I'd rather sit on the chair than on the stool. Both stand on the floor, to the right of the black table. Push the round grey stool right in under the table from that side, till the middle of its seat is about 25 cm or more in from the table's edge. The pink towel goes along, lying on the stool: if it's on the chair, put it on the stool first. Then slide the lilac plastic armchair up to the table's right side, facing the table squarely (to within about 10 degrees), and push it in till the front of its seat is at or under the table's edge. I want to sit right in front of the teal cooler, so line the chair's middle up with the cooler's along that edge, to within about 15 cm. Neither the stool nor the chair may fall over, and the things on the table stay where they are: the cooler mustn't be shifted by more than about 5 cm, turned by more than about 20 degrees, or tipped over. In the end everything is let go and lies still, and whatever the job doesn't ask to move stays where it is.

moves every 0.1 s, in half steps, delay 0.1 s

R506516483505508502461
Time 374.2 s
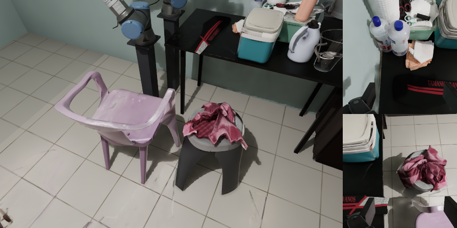C548 R529594532541589479454500411088 L586591653546587482458503409087

R513532465511516503461
R523558435519528505461
R531570419524534507477
R537588397530542509492
R540594391533546509500
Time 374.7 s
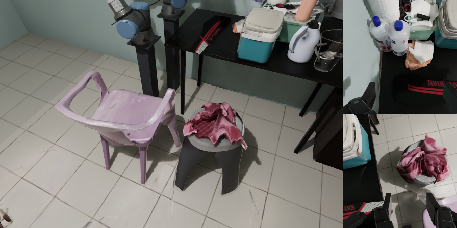C548 R534607518533593485436510424048 L586591653546587482458503409087

R536604384534550508500
R531606382534550508500
R522608383532546508500
R515610382530542509500
R504612383527538508500
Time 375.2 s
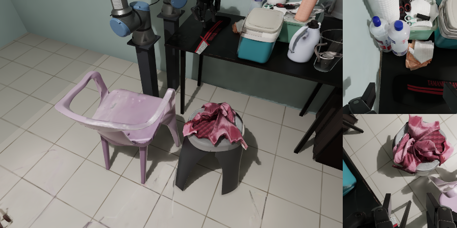C548 R540629493523597498414520454048 L586591653546587482458503409087

R498614385524538507500
R490614387524536507500
R486614389524534507500
R482614389524534507500
R482616389524534507500
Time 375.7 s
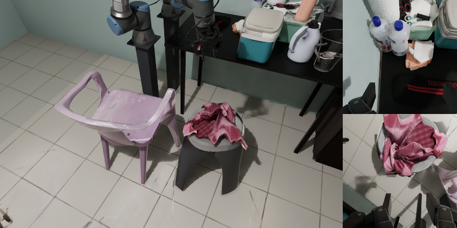C548 R538655467519598512403521485048 L586591653546587482458503409087

R482616389524534507500
R482618389524534507500
R482616389522534506500
R482616389522536506500
R482616389524534507500
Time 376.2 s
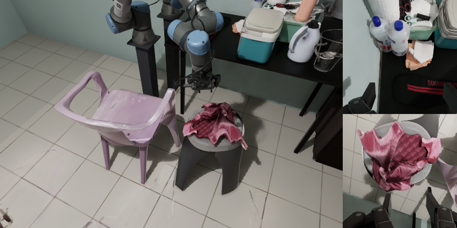C548 R534685439519595526403515518048 L586591653546587482458503409087

R483618391524534507500
R484624397524534507500
R484630406524536507500
R487636423522532506500
R490638437519526505500
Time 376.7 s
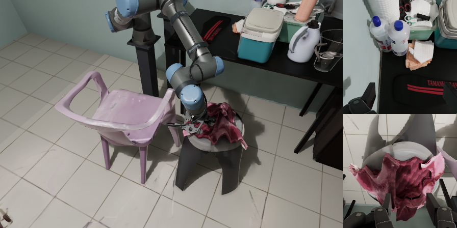C548 R530710418522590537410504543048 L586591653546587482458503409087

R496638459511514503500
R497636470505506502500
R499636487
R501636493
R504638503
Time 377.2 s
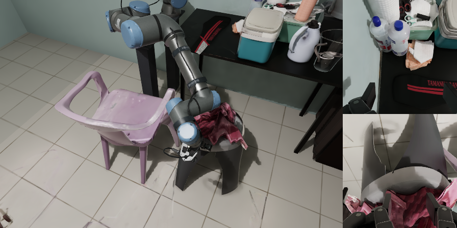C548 R529741410524588541414499551048 L586591653546587482458503409087

R505636504
R507626508
R506612506
R506582506
R504560503
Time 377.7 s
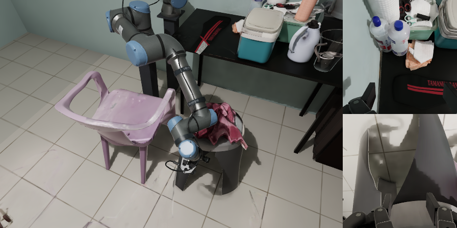C548 R530769411524588541414499551048 L586591653546587482458503409087

R504530503
R503514501
hold
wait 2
R514500517501500497500
R527500536504498495500
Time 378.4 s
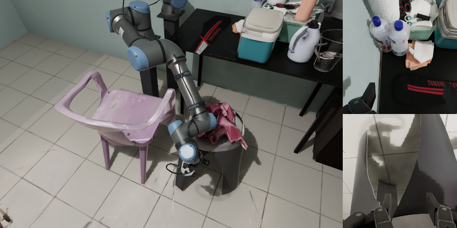C548 R531775412524588541414500551048 L586591653546587482458503409087

R537498550507498496500
R541494548507498496500
R537496546507500496500
R532494542506500494500
R529496539507500496500
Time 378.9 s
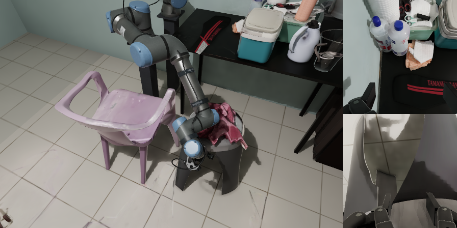C548 R538775422526585546414500550048 L586591653546587482458503409087

R526496538507500496500
R529496539507500496500
R529498544507500496500
R538496557510500492500
R544496572511500491500
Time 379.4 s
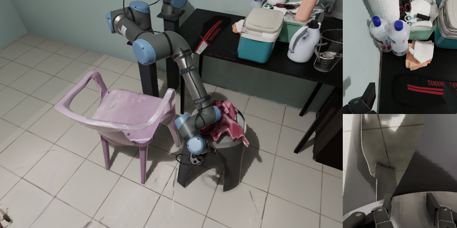C548 R544775432529581550414500550048 L586591653546587482458503409087

R554496585516498491500
R556496588516498491500
R559496591517498490500
R557498594516500491500
R559496591516500491500
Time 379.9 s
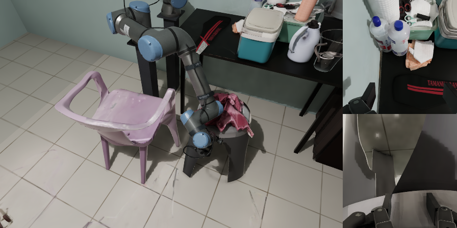C548 R556775451534572560413500550048 L586591653546587482458503409087

R558496592516500491500
R557496590517498489500
R558496592516498491500
R558496592516498491500
R557500594516498491500
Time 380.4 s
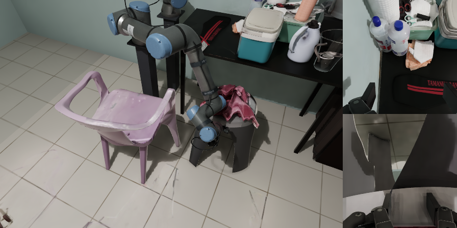C548 R571774474539560570413500549048 L586591653546587482458503409087

R556500593517498490500
R556502593517498490500
R500500500500500500500
R500500500500500500500
R463502445491500505500
